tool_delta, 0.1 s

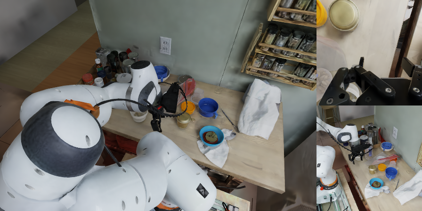R 15 748 507, 22 97 -6, -18 -2 -98, 80. Camera 854, 0 77 64, 100 0 0

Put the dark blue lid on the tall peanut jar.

R466503490500500498501
